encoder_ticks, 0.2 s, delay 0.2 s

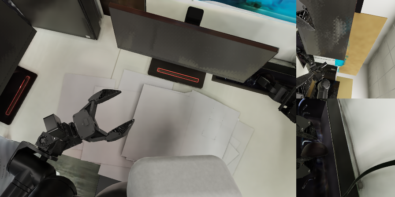R joints -25 -40 21 -70 -68 43 0, 563 -330 14, 59 29 -75, -5 -92 -39, 36. L joints 55 35 13 -136 42 -12 -37, 289 141 321, 63 -77 11, -77 -61 18, 92. Camera 146 54 1129, 21 5 -98, 22 -98 0
1769,1597,2288,1256,1275,2539,2049,36,2673,2443,2195,504,2524,1910,1625,92

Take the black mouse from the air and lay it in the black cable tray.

1762,1608,2299,1282,1290,2527,2064,15,2673,2443,2195,504,2524,1910,1625,92
